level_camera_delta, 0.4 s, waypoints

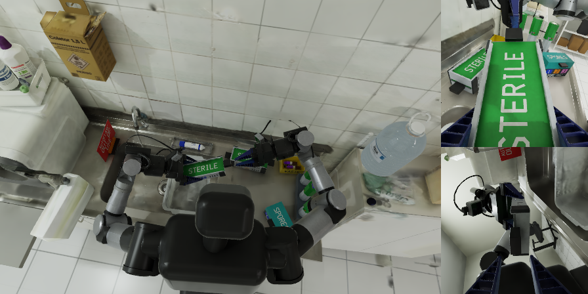R 84 1010 463, -97 19 -15, 21 96 -19, 37. L -76 1055 438, 96 29 3, 10 -22 -97, 80. Camera 1239, 1 88 47, 100 -1 0

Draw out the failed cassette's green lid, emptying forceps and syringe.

R465506495500501500495 L500500500500500500480
